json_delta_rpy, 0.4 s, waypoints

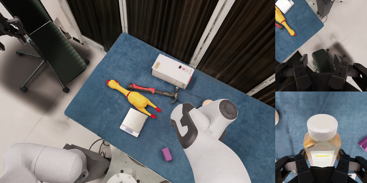R 456 -115 109, -3 17 -99, -99 -11 2, 57. L 253 522 510, 0 0 -100, -79 61 0, 58. Camera 161 -19 1092, 28 18 -94, 55 -84 0

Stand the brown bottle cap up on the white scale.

{"right": {"position": {"x": -45.8, "y": 95.6, "z": 13.6}, "rotation": {"roll": -28.7, "pitch": -2.9, "yaw": -0.1}, "grip": 0.21}, "left": {"position": {"x": 0.0, "y": -0.1, "z": -0.3}}}
